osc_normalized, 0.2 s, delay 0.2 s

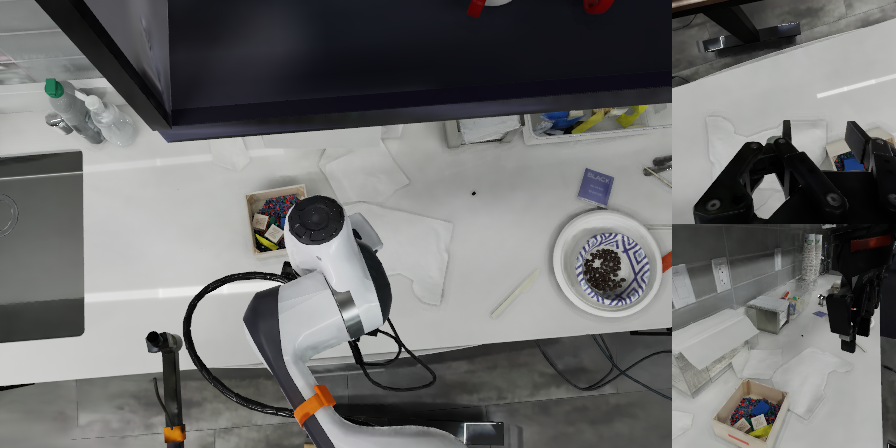R 412 240 247, -19 -4 -98, 17 98 -7, 56. Camera 346 223 1296, 18 1 -98, 4 -100 0

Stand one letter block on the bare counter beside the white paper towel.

[0.192, 0.139, -0.136, 0.010, -0.054, -0.003, 0.27]
